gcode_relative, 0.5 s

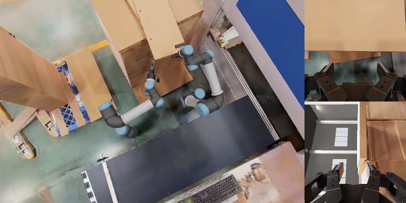R -388 82 517, -85 53 0, 0 0 -100, 45. L -363 324 517, -33 4 -94, 10 99 0, 85. Camera 196 -194 1941, -18 8 -98, 42 91 0

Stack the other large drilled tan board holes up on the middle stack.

T1 G91 G1 X6.0 Y-14.6 Z13.4 A0.0 B0.0 C0.0 S45.2
T2 G91 G1 X-8.7 Y1.2 Z-12.0 A0.0 B0.0 C0.0 S84.9
